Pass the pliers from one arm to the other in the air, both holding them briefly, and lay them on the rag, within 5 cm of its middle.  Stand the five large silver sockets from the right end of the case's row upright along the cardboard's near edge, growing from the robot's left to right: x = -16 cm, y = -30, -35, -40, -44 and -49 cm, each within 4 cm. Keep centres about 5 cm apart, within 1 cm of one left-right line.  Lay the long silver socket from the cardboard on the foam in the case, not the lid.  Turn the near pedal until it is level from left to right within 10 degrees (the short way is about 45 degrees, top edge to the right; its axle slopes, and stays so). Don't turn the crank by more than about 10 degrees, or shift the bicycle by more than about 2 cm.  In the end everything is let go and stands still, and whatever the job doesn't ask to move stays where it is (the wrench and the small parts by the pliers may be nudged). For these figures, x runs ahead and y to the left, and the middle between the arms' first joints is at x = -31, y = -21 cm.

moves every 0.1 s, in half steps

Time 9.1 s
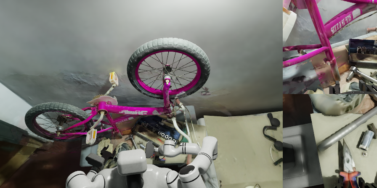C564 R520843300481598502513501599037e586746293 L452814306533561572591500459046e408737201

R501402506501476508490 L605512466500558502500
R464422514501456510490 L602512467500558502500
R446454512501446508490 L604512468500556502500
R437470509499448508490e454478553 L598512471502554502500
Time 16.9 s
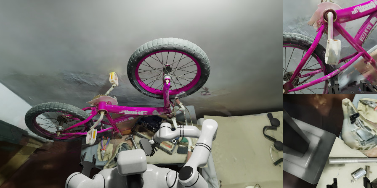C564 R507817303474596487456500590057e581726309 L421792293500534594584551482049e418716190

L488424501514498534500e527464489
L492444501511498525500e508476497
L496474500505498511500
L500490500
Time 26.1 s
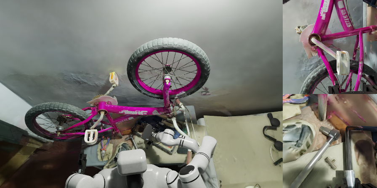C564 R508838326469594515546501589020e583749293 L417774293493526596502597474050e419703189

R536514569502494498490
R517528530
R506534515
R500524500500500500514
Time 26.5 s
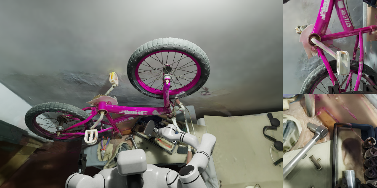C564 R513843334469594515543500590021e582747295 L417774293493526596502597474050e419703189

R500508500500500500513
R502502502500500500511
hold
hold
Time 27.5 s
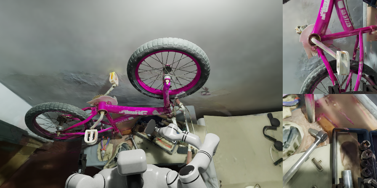C564 R515835333468593517548500588036e586745293 L417774293493526596502597474050e419703189

R579484465504530502506
R589500458504536504500
R579508461504530504500
R558504470504522504500
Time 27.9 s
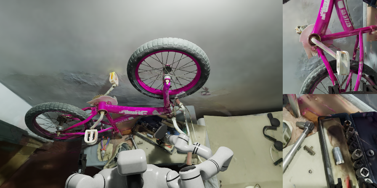C564 R528834327470592526564499577040e597745278 L417774293493526596502597474050e419703189

R530502483500512502500
R511502493
hold
hold
R497502530
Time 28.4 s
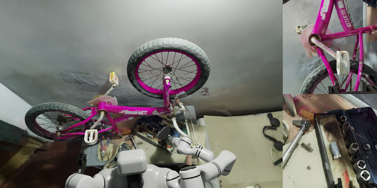C564 R532835326470592527568500574040e599744275 L417774293493526596502597474050e419703189

R493504560
R490512573
R487520565
R492532537
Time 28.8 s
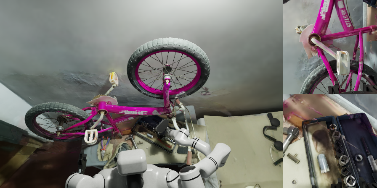C564 R530838339471592528568500574040e595745283 L417774293493526596502597474050e419703189

R494538513
R498526496500500502460
R498506498500500502460
R500500498500500500473
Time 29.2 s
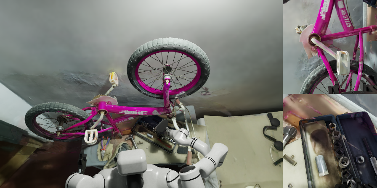C564 R530842339470591528568500574022e593746284 L417774293493526596502597474050e419703189

R502500498500500498479
R502500500500500498479
R498500498500500500479
hold
R500484500
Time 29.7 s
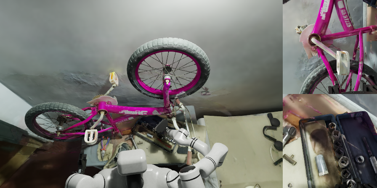C564 R530842339470591528568500574022e593746283 L417774293493526596502597474050e419703189

R500470500
R495454489
R487448476
R471464436500486500490
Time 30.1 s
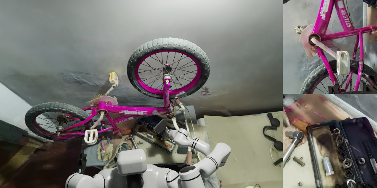C564 R527833335469591527567500575022e595744282 L417774293493526596502597474050e419703189

R463484403500474498490
R456498376500468500490
R452498376500466500490
R452500376500464500490
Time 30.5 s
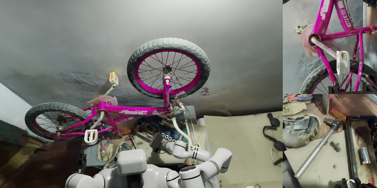C564 R519832314465592520550500586022e597746277 L417774293493526596502597474050e419703189

R453500384502464500490
R464510407500474502490
R471518434500482502490
R484532468500490500490e487524470
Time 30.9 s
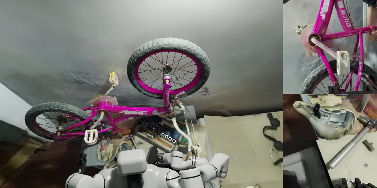C564 R511835294461591513530499595022e595750271 L417774293493526596502597474050e419703189

R492542485e485524472
R498544498
R498540498
R500522502500500500519
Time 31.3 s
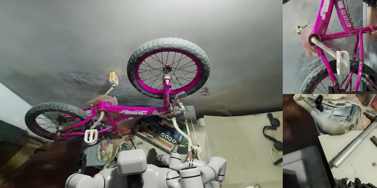C564 R511843293462591512530500596022e593754267 L417774293493526596502597474050e419703189

R500508500500500500519
R500502500500500500517
hold
hold
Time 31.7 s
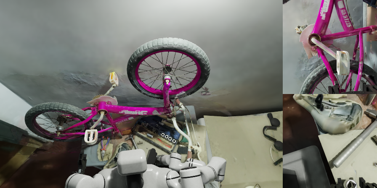C564 R511843292461591512530500596040e593754267 L417774293493526596502597474050e419703189

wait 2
R500474502
R500446502
R521446529502512502500
R548464554502522500500
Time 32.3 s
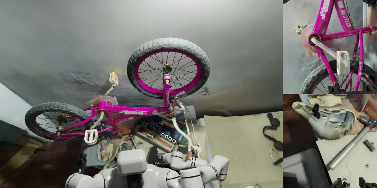C564 R513835296461591515535500594040e596751268 L417774293493526596502597474050e419703189

R577486579500532498500
R584498590498538500500
R592506593500540498500e523472493
R585504588500538498500e515480496
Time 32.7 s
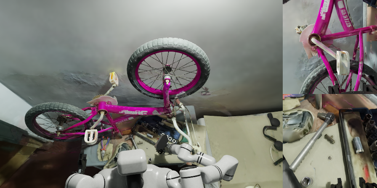C564 R529834314466591524558500581040e601744268 L417774293493526596502597474050e419703189

R563504564498530498500
R547502548498522498500
R522500523500510500500
R509500509
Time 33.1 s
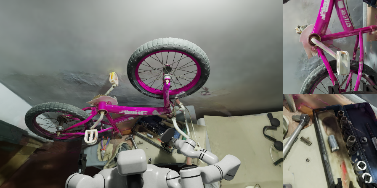C564 R537835322470591528568500573040e602742268 L417774293493526596502597474050e419703189

hold
hold
hold
R499504530
R495506560
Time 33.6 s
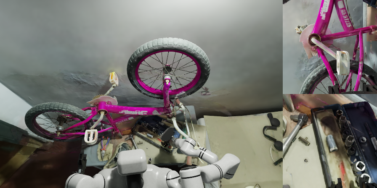C564 R537836326471592527568500573040e601743271 L417774293493526596502597474050e419703189

R490510573
R489518565
R492530537
R492536513
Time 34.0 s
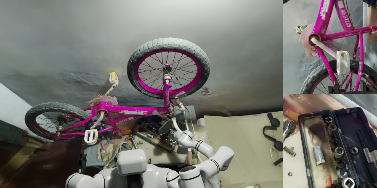C564 R536840336471591528568499573040e597744279 L417774293493526596502597474050e419703189

R494524499500500502460
R496504500500500502460
R498498500500500500473
R500498500500500500478
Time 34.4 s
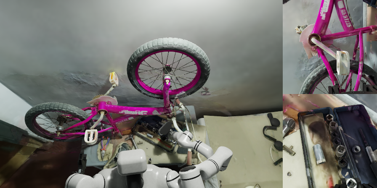C564 R536842336470591528568500573023e597745279 L417774293493526596502597474050e419703189

R498498502500500500478
R498498500500500500478
hold
R498484502
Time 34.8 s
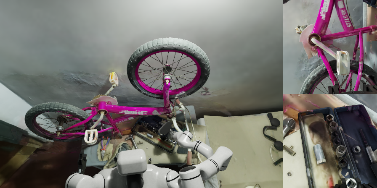C564 R535842336470591528568500573023e597745279 L417774293493526596502597474050e419703189

R498472502
R493456493
R490450481
R480464443500492500490
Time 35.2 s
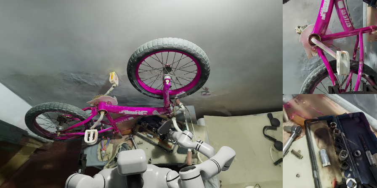C564 R533833333470591528567500574023e599743277 L417774293493526596502597474050e419703189

R474482408500484498490
R471498380498480500490
R470500376500476500490
R474504376498476500490
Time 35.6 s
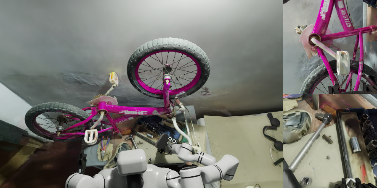C564 R527832310466591523555500583023e601744267 L417774293493526596502597474050e419703189

R473502384500478500490
R480512415500486500490e495516439
R483522440498490502490
R491536471
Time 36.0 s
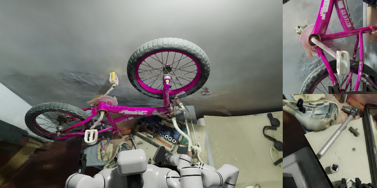C564 R523835294464591519546500589023e601746257 L417774293493526596502597474050e419703189

R500544486e485520474
R500542498e484520478
R498538498
R498522498500500500518
